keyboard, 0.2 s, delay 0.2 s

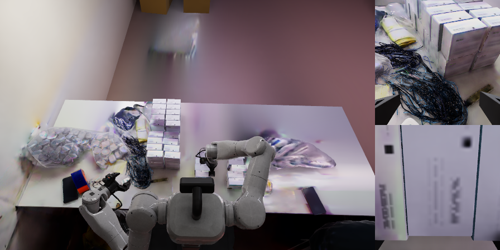R 178 1367 562, 0 100 0, 3 0 100, 89. L -354 1210 442, 36 59 72, 91 -6 -40, 90. Camera 1439, 1 83 56, 100 -1 0

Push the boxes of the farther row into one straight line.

R> d11
